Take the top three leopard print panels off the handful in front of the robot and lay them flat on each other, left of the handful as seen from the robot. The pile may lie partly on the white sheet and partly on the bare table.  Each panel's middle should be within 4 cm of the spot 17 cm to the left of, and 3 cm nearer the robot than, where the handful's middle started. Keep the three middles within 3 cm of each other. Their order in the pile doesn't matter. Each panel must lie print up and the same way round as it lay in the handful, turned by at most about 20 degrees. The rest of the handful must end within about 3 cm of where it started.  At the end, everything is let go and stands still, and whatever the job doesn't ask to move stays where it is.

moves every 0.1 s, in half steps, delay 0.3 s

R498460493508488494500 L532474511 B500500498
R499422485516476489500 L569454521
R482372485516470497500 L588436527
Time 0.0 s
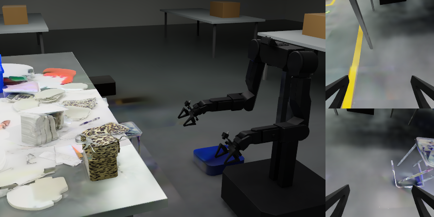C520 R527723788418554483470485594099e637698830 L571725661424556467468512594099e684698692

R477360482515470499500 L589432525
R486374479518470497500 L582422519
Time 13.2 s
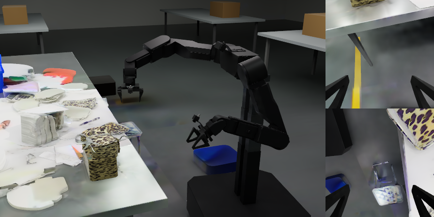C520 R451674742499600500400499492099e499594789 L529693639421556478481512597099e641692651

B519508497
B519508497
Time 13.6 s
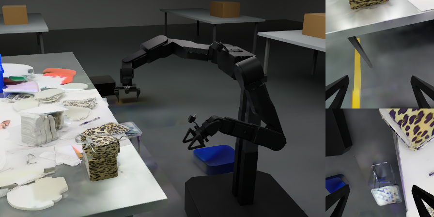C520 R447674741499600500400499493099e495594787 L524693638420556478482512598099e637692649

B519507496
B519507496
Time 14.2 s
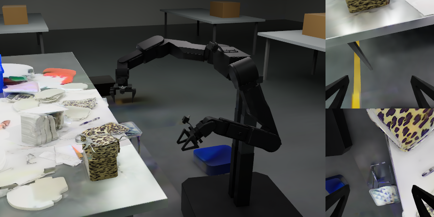C520 R441674740499600500400499494099e490594785 L517693636420556479483512598099e629692645

B519508496
B519508496
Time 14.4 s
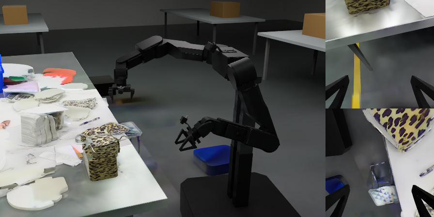C520 R439674739499600500400499494099e488594785 L514693635420556479483512598099e627692644

B519508496
B519508496
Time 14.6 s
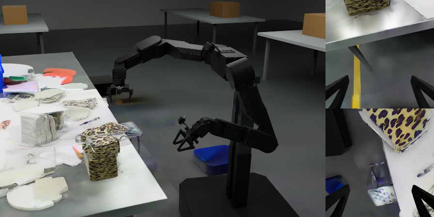C520 R436674738499600500400499495099e486594784 L512693634420556480484512598099e625692643

B519508496
B519508497
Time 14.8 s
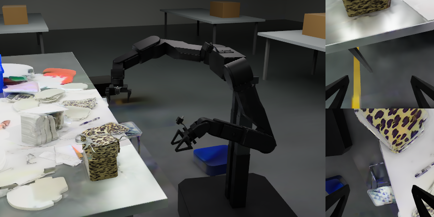C520 R435674738499600500400499495099e485594783 L510693633420556480484512598099e623692642

B519508497
B514506498
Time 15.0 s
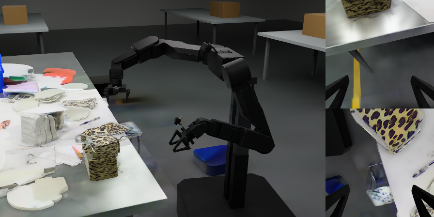C520 R432674738499600500400499495099e482594783 L507693632420556480485512598099e620692640

B509505499
B505503499
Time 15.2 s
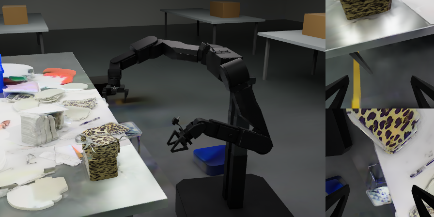C520 R430674737499600500400499496099e480594782 L504693632420556481485512598099e617692639

hold
hold
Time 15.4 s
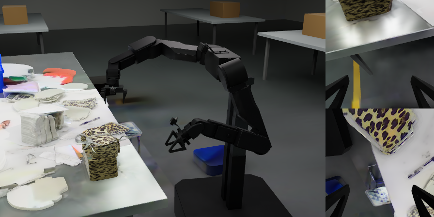C520 R429674737499600500400499496099e479594781 L503693631420556481485512598099e616692638

hold
hold
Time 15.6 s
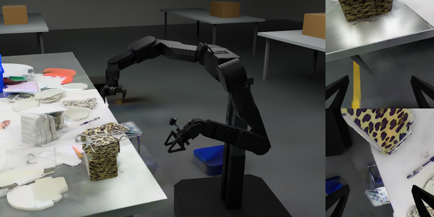C520 R428674736499600500400499496099e479594781 L502693631420556481485512598099e615692638

R491528491500498500466
R483556481500498500466
R485560482500500498481
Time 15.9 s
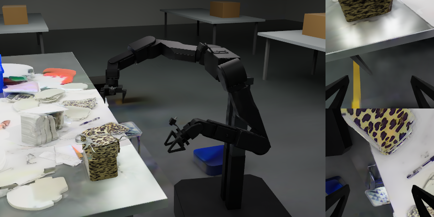C520 R428674736499600500400499496099e479594781 L502693631420556481485512598099e615692638

R493566477
R486556484500498500500
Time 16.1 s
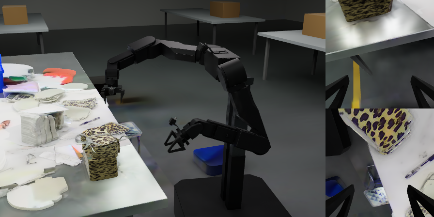C520 R426677737498600500400498496064e478596779 L502693631420556481485512598099e615692638

R486552484
R496538487
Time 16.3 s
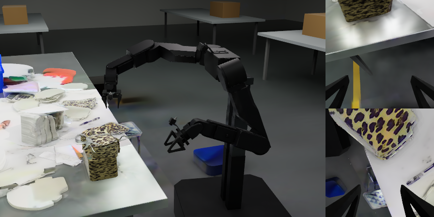C520 R425684735499600500400499495064e476600776 L502693631420556481485512598099e615692638

R497532492
R497528493
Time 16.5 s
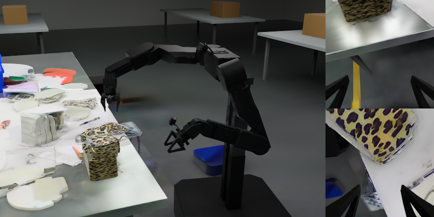C520 R424687734499600500400499494064e476603773 L502693631420556481485512598099e615692638

R499532492500498500500
R504532488
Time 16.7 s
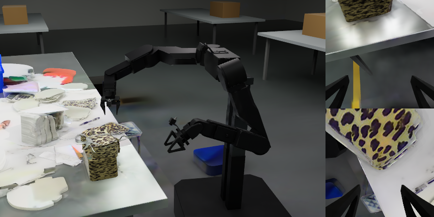C520 R424690733499600500400499494064e475605771 L502693631420556481485512598099e615692638

R504526488
R501522492
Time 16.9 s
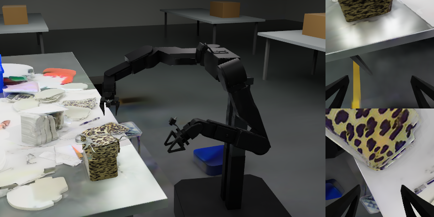C520 R422693734498600501400498494064e475607770 L502693631420556481485512598099e615692638

R501522492
R503524492
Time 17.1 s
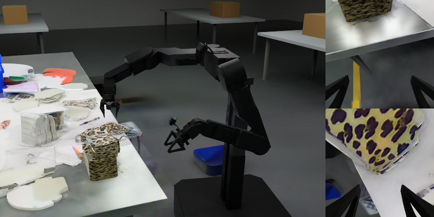C520 R423695733498600500400498493064e475608769 L502693631420556481485512598099e615692638

R505524491
R505516493
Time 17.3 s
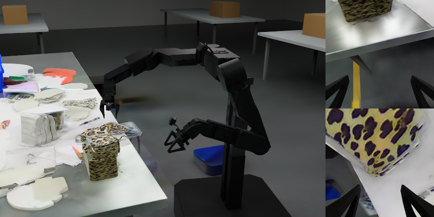C520 R422696733498600500400498494064e475609768 L502693631420556481485512598099e615692638

R503510494
R503506494
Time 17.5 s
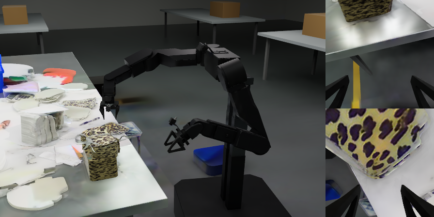C520 R422698733498600500400498493064e475610767 L502693631420556481485512598099e615692638

R503508492
R503508492
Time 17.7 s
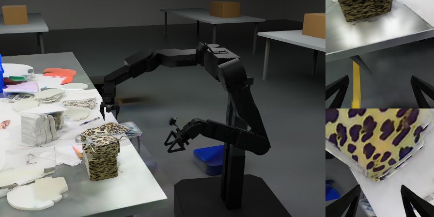C520 R422698733498600500400498494064e475611767 L502693631420556481485512598099e615692638

R505508493
R505506495
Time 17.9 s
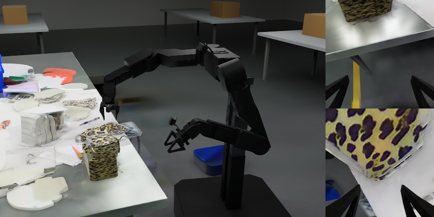C520 R422698733498600500400498494064e475611767 L502693631420556481485512598099e615692638

R503504496
hold
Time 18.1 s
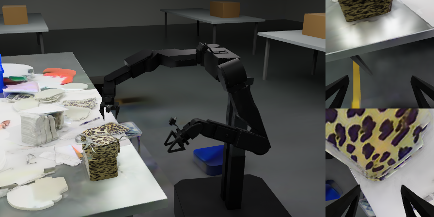C520 R422699732498600500400498493064e475611767 L502693631420556481485512598099e615692638

hold
hold
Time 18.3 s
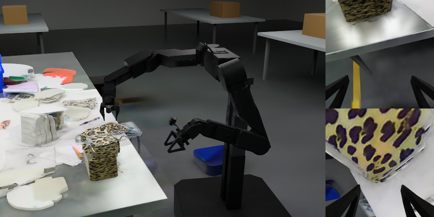C520 R423699732499600500400499493064e475611767 L502693631420556481485512598099e615692638

hold
hold
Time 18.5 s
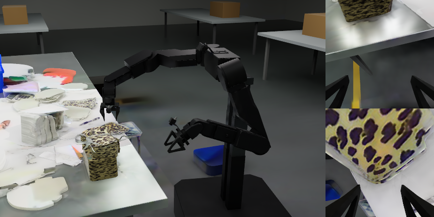C520 R423699732499600500400499493064e475611766 L502693631420556481485512598099e615692638

R500506502
R500512500500498498500
R502516500
R498514500
